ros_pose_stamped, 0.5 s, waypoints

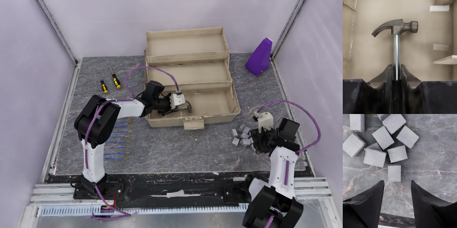R 201 -366 70, 59 9 -80, 30 -95 11, 42. L 387 -11 43, 26 -80 -54, -96 -15 -23, 11. Camera -166 -18 943, 50 3 -86, 2 -100 -2
right_pose: {position: {x: 0.2006, y: -0.3658, z: 0.0699}, orientation: {x: 0.936, y: 0.162, z: 0.314, w: 0.005}}
right_gripper: {position: 0.0422}
left_pose: {position: {x: 0.3866, y: -0.0110, z: 0.0435}, orientation: {x: 0.629, y: -0.612, z: 0.424, w: 0.225}}
left_gripper: {position: 0.0112}

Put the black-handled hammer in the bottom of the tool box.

right_pose: {position: {x: 0.2009, y: -0.3660, z: 0.0713}, orientation: {x: 0.934, y: 0.164, z: 0.318, w: 0.005}}
right_gripper: {position: 0.0413}
left_pose: {position: {x: 0.3854, y: -0.0109, z: 0.0440}, orientation: {x: 0.630, y: -0.613, z: 0.418, w: 0.228}}
left_gripper: {position: 0.0000}
